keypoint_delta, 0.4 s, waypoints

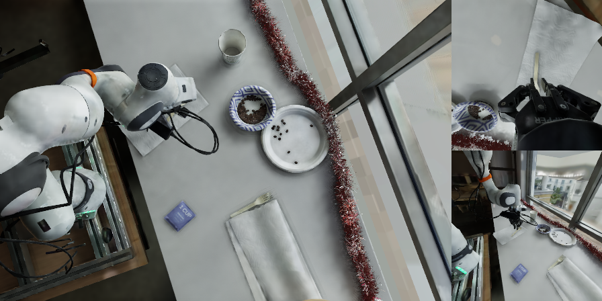R -173 1206 261, 0 100 0, -83 0 56, 25. Camera 1255, 0 99 10, 100 0 0

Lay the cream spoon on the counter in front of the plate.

R501530500495499502502499497
